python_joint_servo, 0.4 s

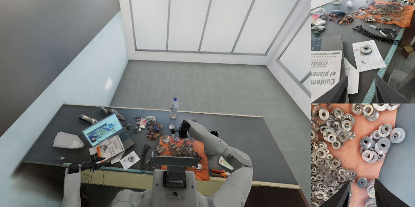R joints -59 -43 70 95 13 -47 83, 581 -123 87, -2 12 -99, 100 3 -2, 32. L joints -43 40 46 -106 32 4 83, 311 497 146, 44 -81 -38, -88 -47 0, 38. Camera -67 67 1247, 67 4 -74, 5 -100 -1
right.servo_j([-1.030, -0.749, 1.225, 1.660, 0.219, -0.816, 1.452])
right.gripper.move(0.032)
left.servo_j([-0.747, 0.692, 0.805, -1.849, 0.563, 0.062, 1.457])
left.gripper.move(0.038)

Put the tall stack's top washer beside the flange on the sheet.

right.servo_j([-1.079, -0.787, 1.267, 1.617, 0.226, -0.844, 1.450])
right.gripper.move(0.033)
left.gripper.move(0.039)
